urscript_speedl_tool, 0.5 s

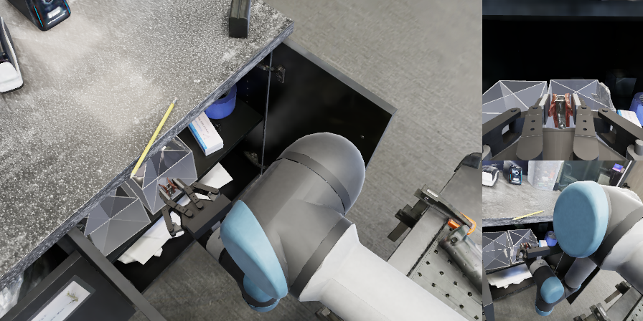R -144 927 416, -67 20 72, 73 0 68, 27. Camera 1154, 0 88 47, 100 0 0

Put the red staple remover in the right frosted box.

speedl(in_tool([0.002, -0.001, 0.006, 0.00, 0.00, 0.00]), a=5)
rq_move(255)
